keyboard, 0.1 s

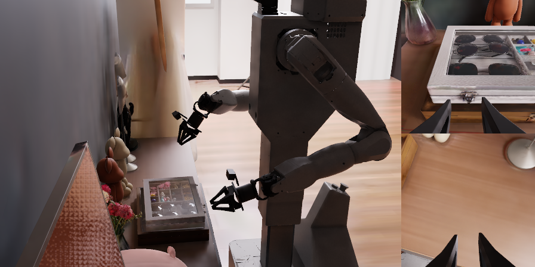R -87 742 1927, -56 79 -24, -37 2 93, 22. L 47 797 1457, -95 30 -13, -14 0 99, 31. Camera 900, 0 34 94, 100 0 0

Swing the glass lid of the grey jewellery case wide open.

L> d2 f1 s1 x1
